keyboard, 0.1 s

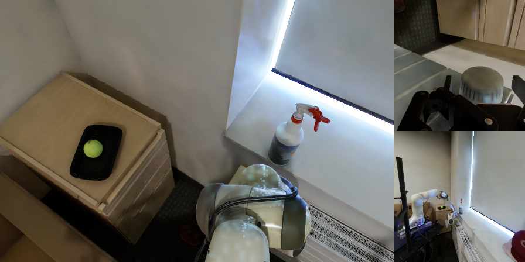R 130 1193 383, -54 60 59, -50 -79 34, 89. Camera 1024, 0 85 52, 100 0 0

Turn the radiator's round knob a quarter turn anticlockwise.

> x39
